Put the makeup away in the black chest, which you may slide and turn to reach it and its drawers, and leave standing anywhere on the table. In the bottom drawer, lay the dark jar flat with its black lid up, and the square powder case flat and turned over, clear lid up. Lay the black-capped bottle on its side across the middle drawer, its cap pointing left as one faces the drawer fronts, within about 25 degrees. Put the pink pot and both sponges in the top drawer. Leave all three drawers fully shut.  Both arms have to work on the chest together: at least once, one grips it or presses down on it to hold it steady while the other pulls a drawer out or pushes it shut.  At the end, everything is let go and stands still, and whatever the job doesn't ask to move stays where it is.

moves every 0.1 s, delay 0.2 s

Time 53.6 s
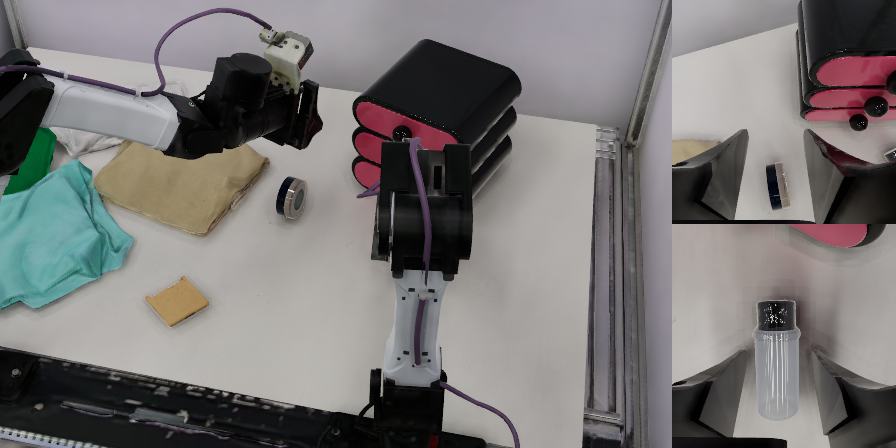C544 R529759493509575566599501485060 L492722529553529580582504444049

R499499503501500500472
R499499503501500500488
R499499503501500500488
R499499503501500500488
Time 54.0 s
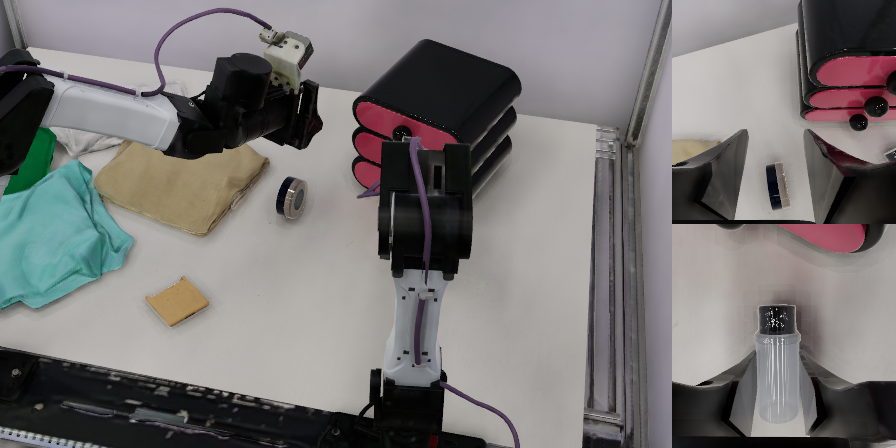C544 R529759494509574566599501485035 L492722529553529580582504444049

R500486502
R500472501
R503454499500495500490 L512507495
R506435499502489500490 L524513490
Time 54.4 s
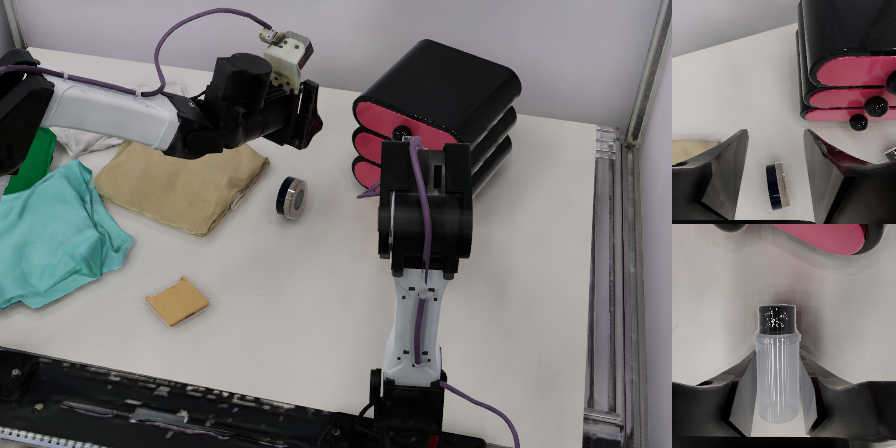C544 R529759494509574566599501485035 L492722529553529580582504444049

R511432499503477500490 L542522482
R514441492502466500490 L556524477502499498500
R511457484498457500490 L561522475503497497500
R505467479497452500490 L561520477503495496500
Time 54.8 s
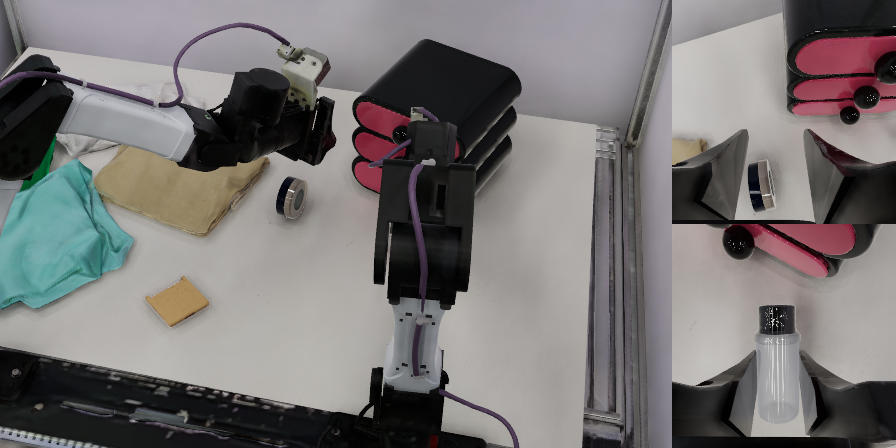C544 R534743495505572569600500492035 L499729524555531578581505441049

R500466479498448501490 L551512484503494495500
R498464481500446502490 L540507490503493495500
R498466480500445503490 L520501498502493496500
R496467477500446505490 L506495505501493497500
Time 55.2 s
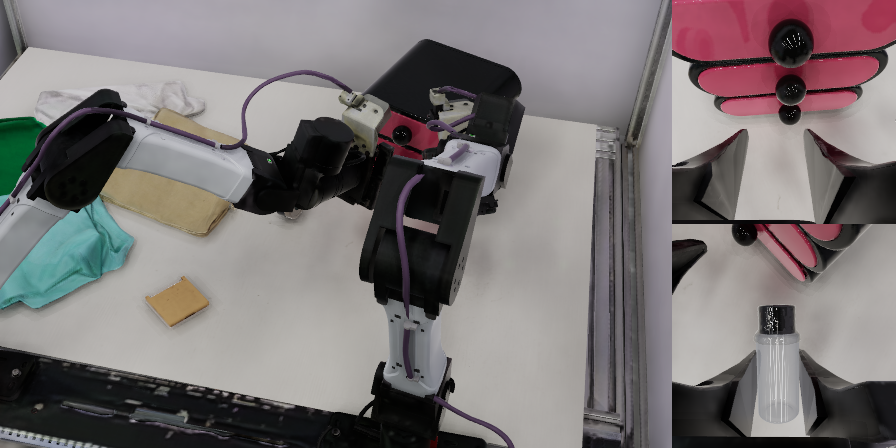C544 R543733491484574565597499525035 L520740514557530577579506439049

R492468475500449506490 L497492508501494498500
R489468474500453507490 L497490509501495498500
R483475476501465508490 L498490508501495498500
R478481479501477509490 L498489508501496498500
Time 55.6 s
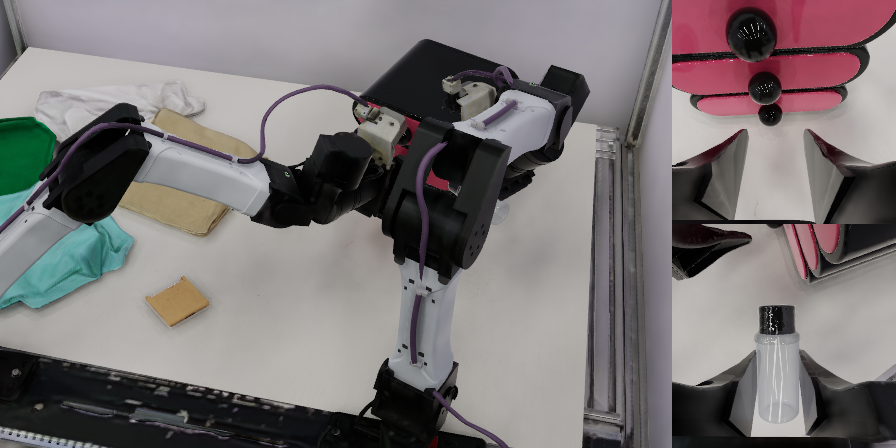C544 R550725489460577551577498564035 L524742512556529578580506441049

R476486482501486510490 L498491507501496498500
R479485488501492509490 L497496505
R483485493502495509490 L497499504
R485485496502497508490 L498500503
